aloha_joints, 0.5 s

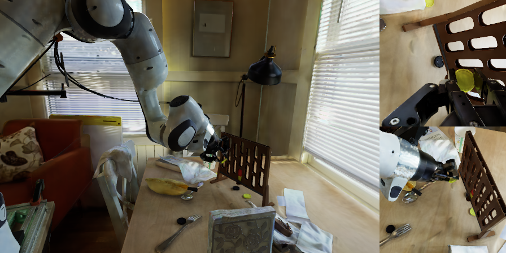R joints 12 40 2 -116 -2 198 111, 716 195 158, 64 20 -74, 77 -15 62, 29. Camera 258 -513 488, 39 89 -23, 92 -39 2
[0.213, 0.696, 0.042, -2.030, -0.033, 3.462, 1.929, 0.33]

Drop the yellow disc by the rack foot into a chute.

[0.246, 0.559, -0.044, -2.050, -0.263, 3.334, 1.671, 0.00]
